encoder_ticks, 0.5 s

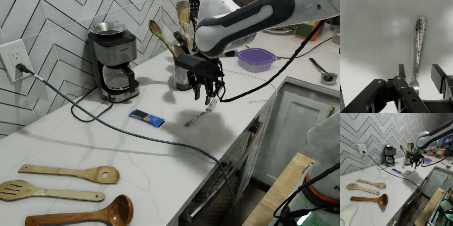R joints -25 -19 26 -141 13 125 77, 442 20 97, 0 3 -100, 100 7 0, 40. Camera 2 641 614, 55 -57 -61, -72 -70 1
1760,1837,2342,443,2194,3465,2927,40

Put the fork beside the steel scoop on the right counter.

1744,1872,2352,468,2158,3474,2970,40
